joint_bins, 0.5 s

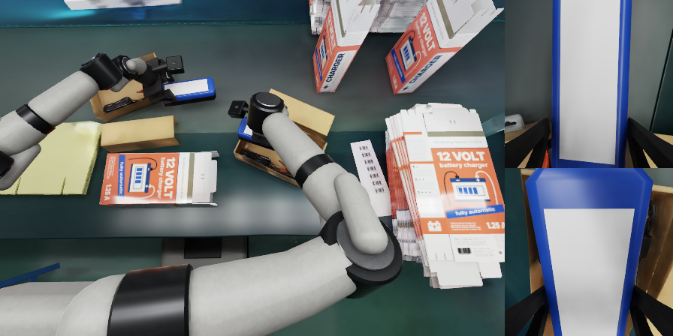R joints -53 70 -61 -109 4 45 -61, 413 -323 138, 0 0 -100, 94 -33 -1, 64. L joints -51 10 -50 -70 -3 43 -55, 574 -24 123, 16 -36 -92, -98 -18 -10, 65. Camera 130 -278 788, 26 0 -96, -1 -100 -1

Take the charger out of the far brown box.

127 125 127 127 126 129 127 148 136 101 126 152 115 119 131 149
